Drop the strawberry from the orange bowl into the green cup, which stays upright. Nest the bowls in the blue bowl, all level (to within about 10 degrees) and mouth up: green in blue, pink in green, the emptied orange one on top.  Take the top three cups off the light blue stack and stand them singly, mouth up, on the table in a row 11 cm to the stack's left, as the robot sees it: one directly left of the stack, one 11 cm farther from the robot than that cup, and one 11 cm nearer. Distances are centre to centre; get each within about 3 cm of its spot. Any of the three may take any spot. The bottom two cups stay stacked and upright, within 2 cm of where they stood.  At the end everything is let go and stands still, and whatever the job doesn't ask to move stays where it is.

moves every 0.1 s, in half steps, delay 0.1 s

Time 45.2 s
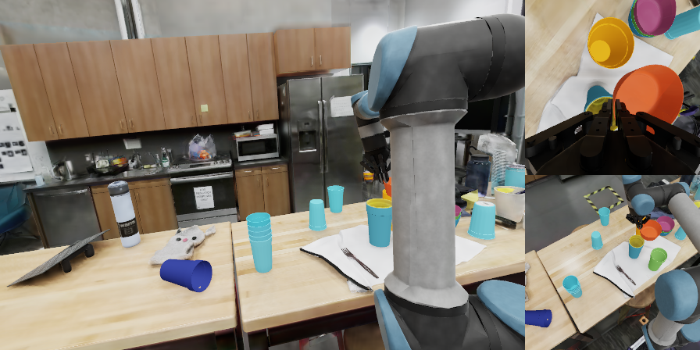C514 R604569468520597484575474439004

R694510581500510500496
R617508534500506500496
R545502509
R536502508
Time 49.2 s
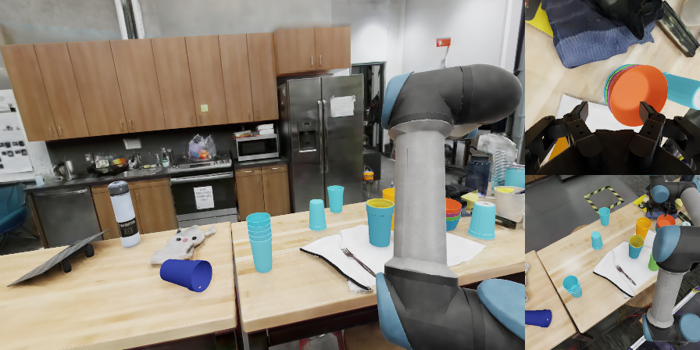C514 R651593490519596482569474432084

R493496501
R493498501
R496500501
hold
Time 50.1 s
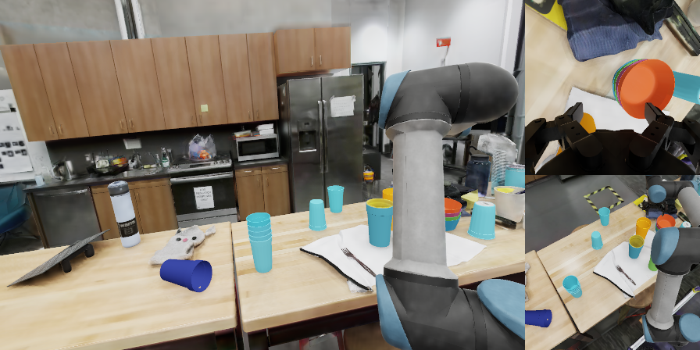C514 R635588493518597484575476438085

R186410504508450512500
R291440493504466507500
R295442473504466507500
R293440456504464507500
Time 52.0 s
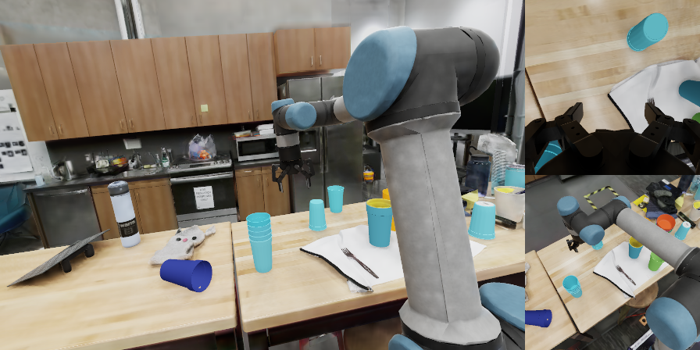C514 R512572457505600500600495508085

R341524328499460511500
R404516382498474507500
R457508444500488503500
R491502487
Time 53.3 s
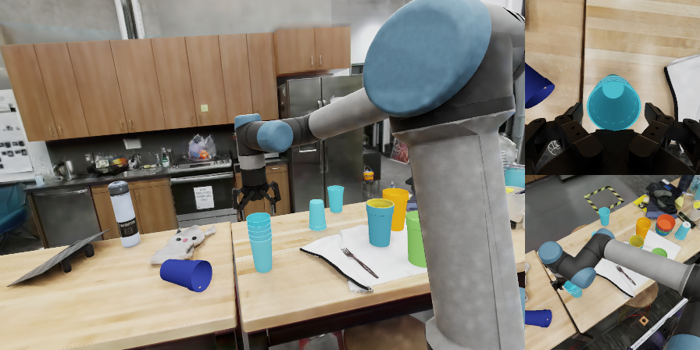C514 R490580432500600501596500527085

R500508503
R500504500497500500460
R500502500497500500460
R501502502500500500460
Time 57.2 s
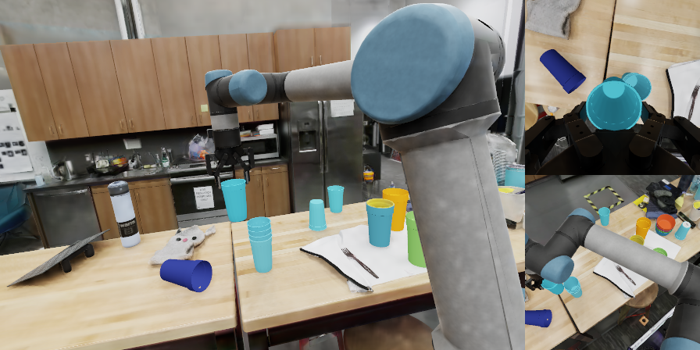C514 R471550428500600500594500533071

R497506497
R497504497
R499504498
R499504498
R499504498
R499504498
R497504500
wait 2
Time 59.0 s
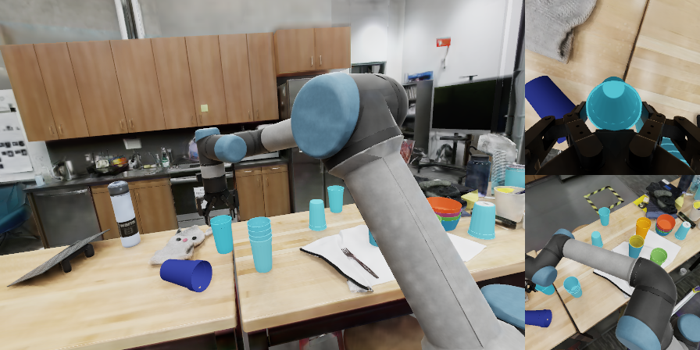C514 R456592450501600500590500544071

R504496507
R504496507
R504496505
R503498503
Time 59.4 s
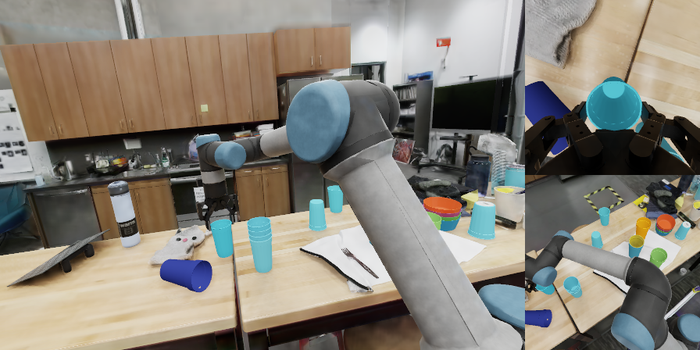C514 R456592451500600500590500544071

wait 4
R500512500
R500524500
R500528500
R502524499
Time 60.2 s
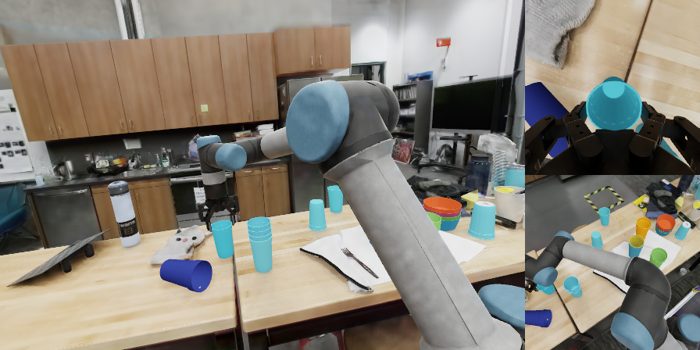C514 R457594451500600500590500544071

R502520499
R502516499500500500514
R500510500500500500514
R500494500500500500514
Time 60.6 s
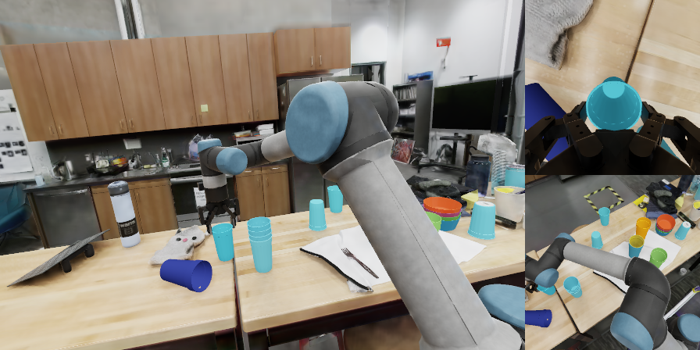C514 R457596451500600500590500544074

R500482500500500500510
R500472500
R500468500
R500464500
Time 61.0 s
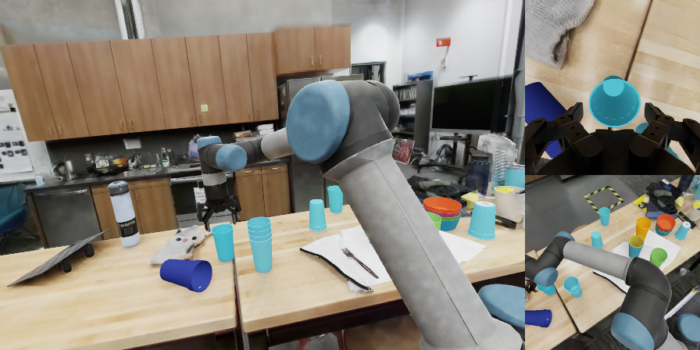C514 R457592451500600500590500544085

R500464500
R500470500
R498470501
R500468500
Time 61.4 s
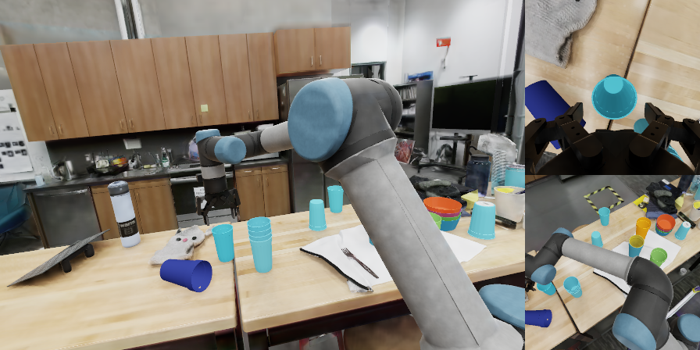C514 R457587451500600500590500544085

R500462500
R500462500
R498468501
R498480501
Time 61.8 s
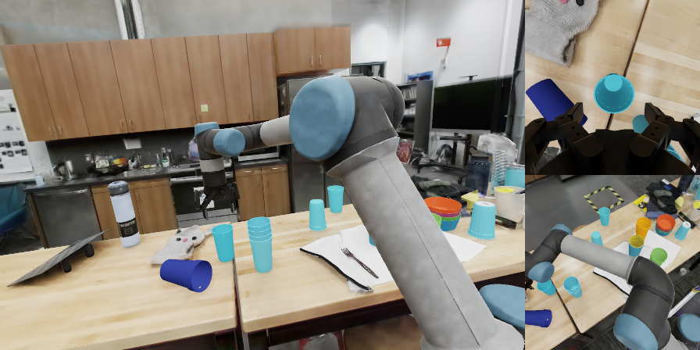C514 R457581451500600500590500544085

R500490500
R500496500
R500496500
hold
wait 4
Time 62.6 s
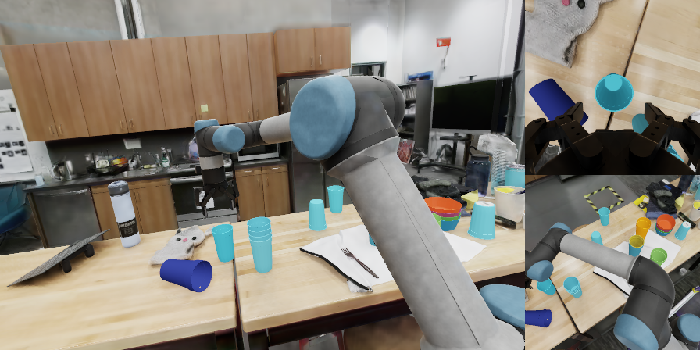C514 R457580451500600500590500544085

R509498495
R534494487
R567490471
R598490458
R615494443
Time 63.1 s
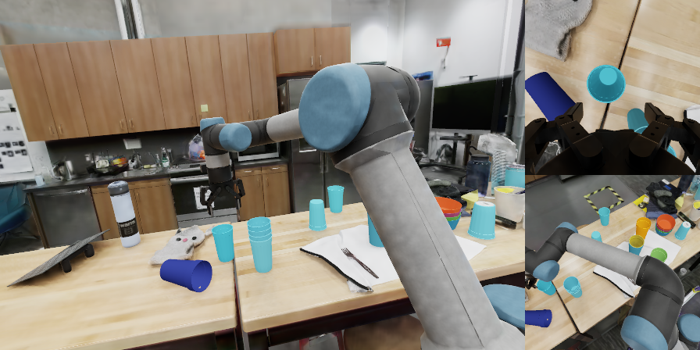C514 R467579446500600500590500544085

R618500435
R611506433
R591510440
R560508459
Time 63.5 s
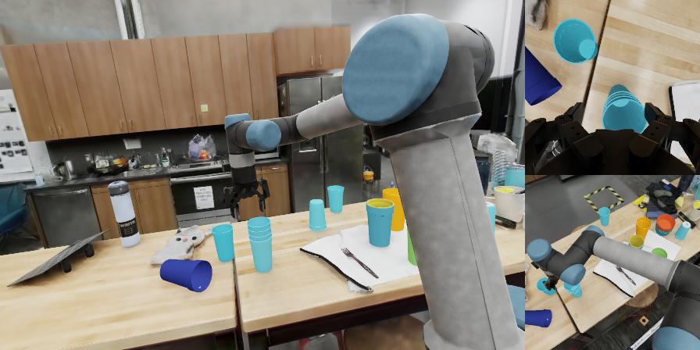C514 R487579435500600500590500544085

R526506481
R507502496
hold
hold
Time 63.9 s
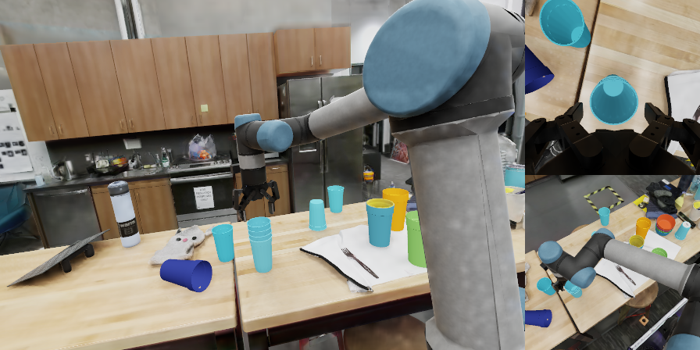C514 R490579433500600501590500544085

R499504498
R500504500
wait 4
R499514498
R499526498
R500532500
R500526500
R500520500
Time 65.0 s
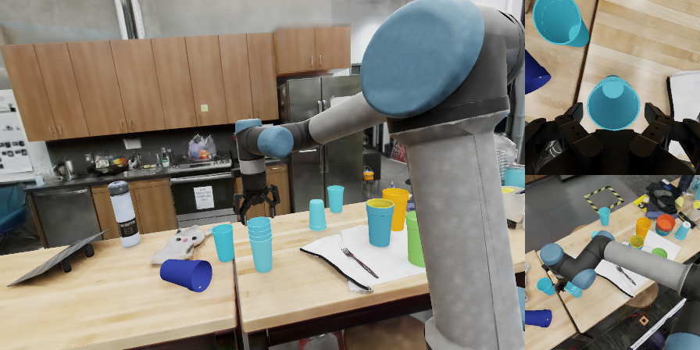C514 R490584433500600501590500544085

R500512500
R500506500
R500500500499500498460
R500498500499500498460
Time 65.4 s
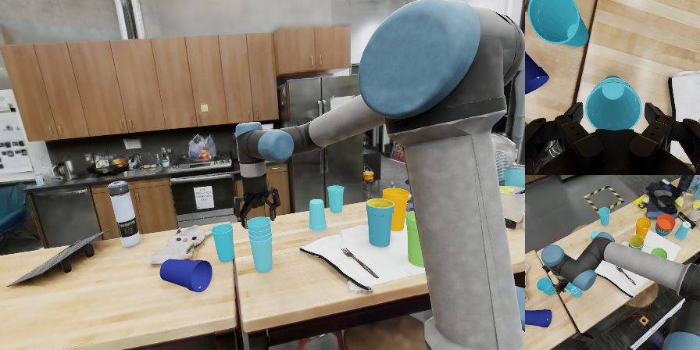C514 R490585433500600500590500544084

R500496500500500500460
R499496498500500500460
R499484498500500500460
R498472501500500500460
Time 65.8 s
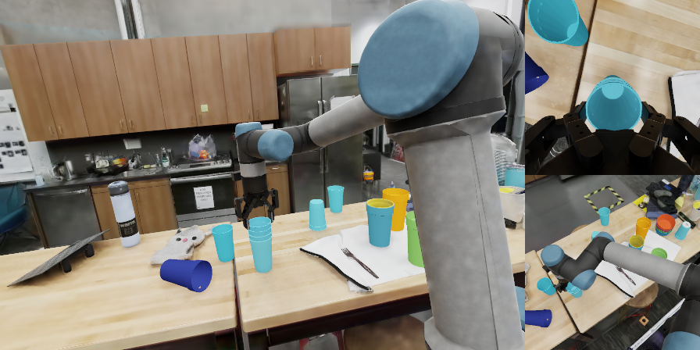C514 R490585433501600500590500543071

R498464501
R497462500
R499460498
R500458500
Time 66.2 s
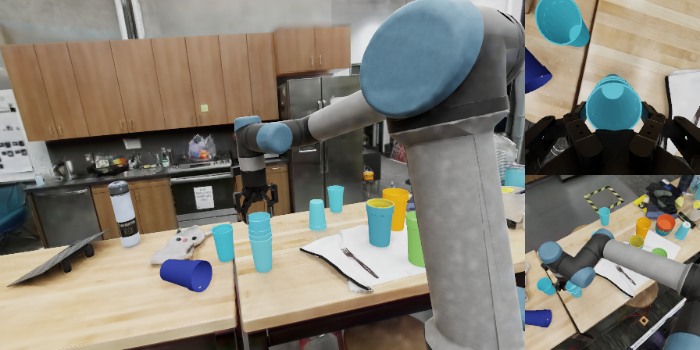C514 R490579433501600500590500543071

R500466500
R499466498
R499466498
R498458501
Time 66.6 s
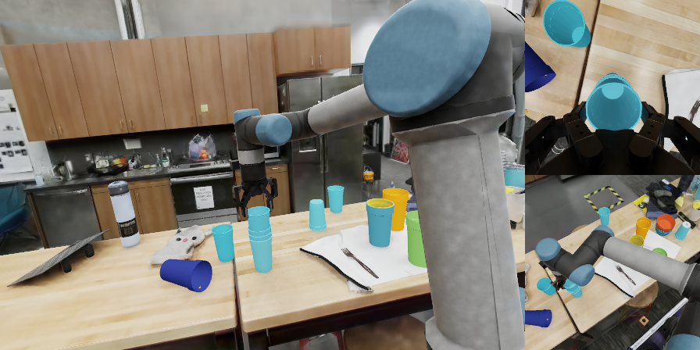C514 R490574433501600500590500543071

R498458501
R499458498
R499458498
R499466498
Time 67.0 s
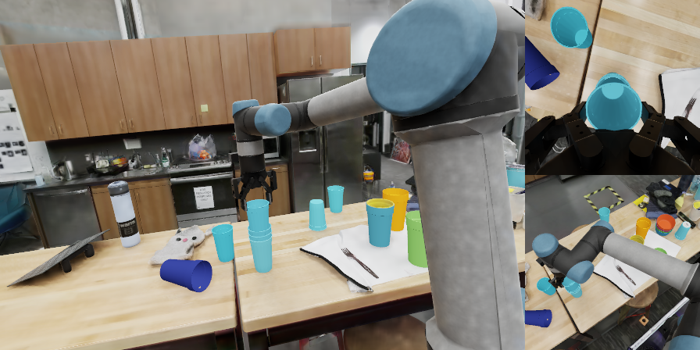C514 R490568433501600500590500543071

R500466500
R499466498
R499458498
R499458498
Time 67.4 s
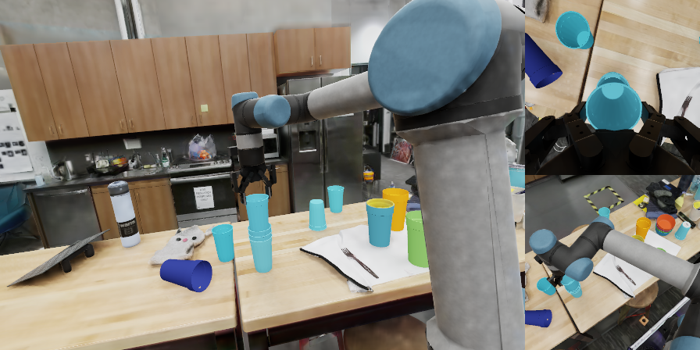C514 R490564433501600500590500543071

R499458498
R499458498
R499466498
R500478497
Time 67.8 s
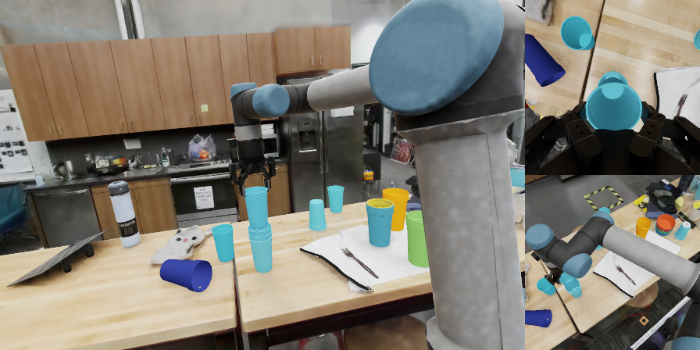C514 R490558433501600500590500543071

R499488498
R499490498
R499492498
R500494497
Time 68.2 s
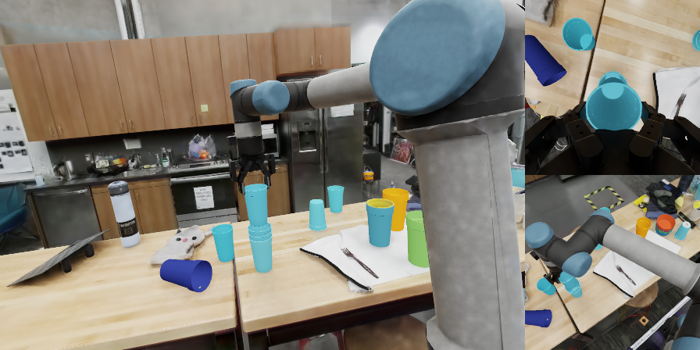C514 R490557433500600500590500543071

R500494497
R499496498
hold
hold
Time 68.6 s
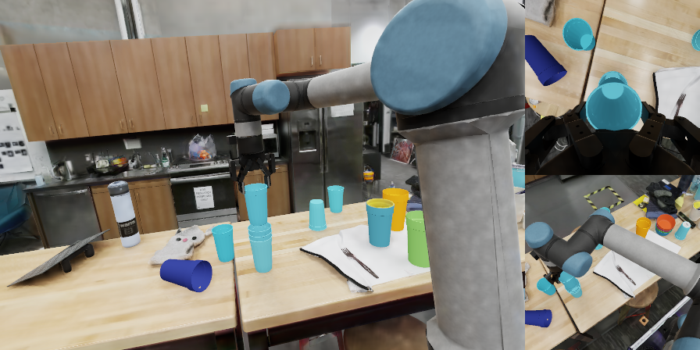C514 R490556433500600500590500543071

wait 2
R486492462500484500490
R461482391500454500490
R455478362500444500490
R470488407500462500490
R494498471500488500490
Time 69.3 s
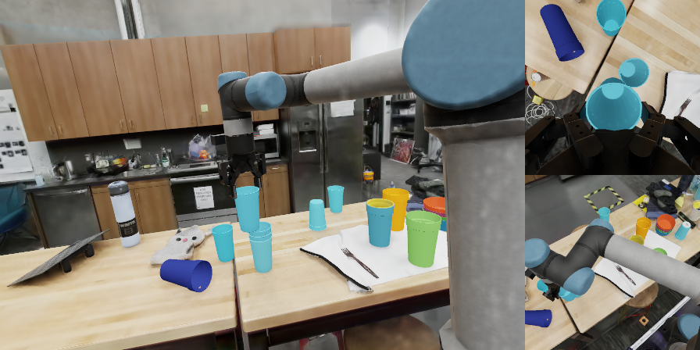C514 R484553414500600500576500565071

hold
hold
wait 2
R490524495500496500490
R465582478500486500490
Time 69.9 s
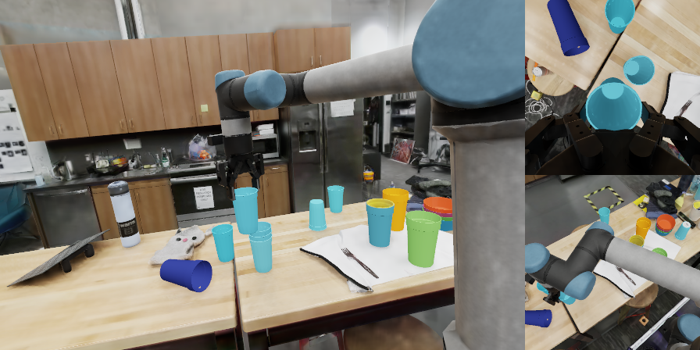C514 R484554414500600500575500566071

R440652452500472500490
R433694426499462498490
R445688415499462498490
R467634431499474498490
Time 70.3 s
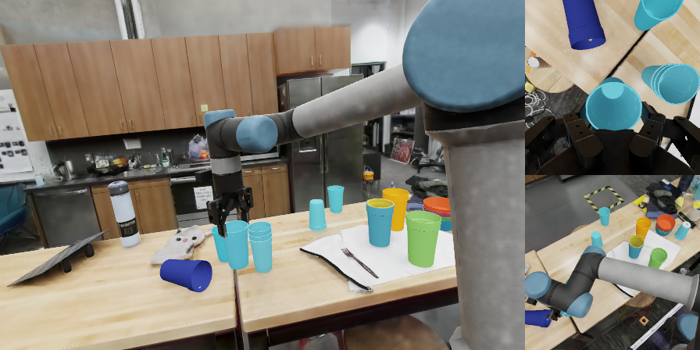C514 R473584403500600500560500580071

R487566464500488500490
R498520491
R500504500
hold
